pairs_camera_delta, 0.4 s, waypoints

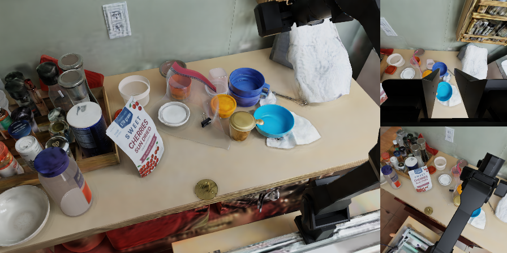R 212 -235 681, -14 -11 98, 96 -25 10, 29. Camera 712, 0 -64 -77

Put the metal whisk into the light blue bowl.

position x=+39 y=+29 z=+110 rotation rx=-10.5 ry=+8.5 rz=-9.0 grip=+1
